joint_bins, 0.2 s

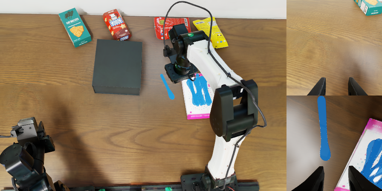R joints 11 119 95 -68 0 -6, 382 -182 87, -4 -1 -100, 29 -96 0, 28. L joints 26 24 12 -17 18 8, 234 311 141, 88 10 -46, 12 -99 1, 25. Camera 31 45 924, 33 -10 -94, -11 -99 7

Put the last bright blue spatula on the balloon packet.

133 135 134 130 128 133 81 128 128 128 128 128 128 72
